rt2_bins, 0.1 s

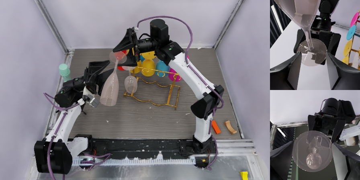R 274 101 462, -17 98 -4, -11 -6 -99, 70. L 226 134 449, 10 -94 32, -7 -32 -94, 46. Camera -170 25 965, 50 2 -87, -1 -100 -2

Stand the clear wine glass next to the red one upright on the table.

0 128 128 128 128 128 128 170 127 125 131 128 127 124 120
